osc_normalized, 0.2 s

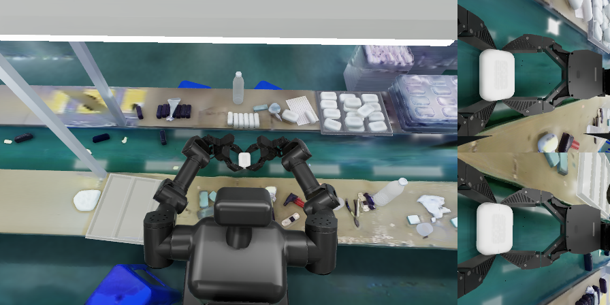R 530 -38 16, -2 70 -71, 100 3 0, 89. L 528 -16 13, 3 -70 -71, -100 -4 0, 89. Camera -175 9 1310, 50 3 -86, 4 -100 -1

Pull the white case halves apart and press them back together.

[-0.003, -0.025, 0.048, 0.000, 0.000, 0.000, -0.20, -0.004, 0.030, 0.052, -0.006, 0.002, 0.000, -0.21]
